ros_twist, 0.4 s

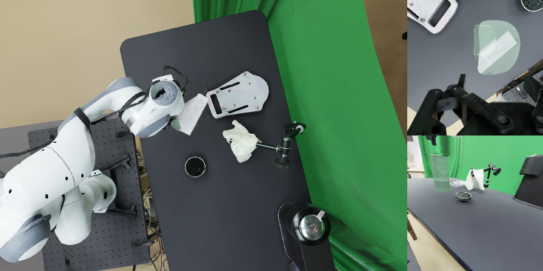R 387 262 262, -2 -2 -100, -61 -79 2, 84. Camera 474 112 1379, 1 4 -100, 99 -16 0

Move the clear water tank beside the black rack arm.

twist: {linear: {x: -0.020, y: 0.021, z: -0.006}, angular: {x: 0.00, y: 0.00, z: 0.01}}
gripper: {position: 0.083}
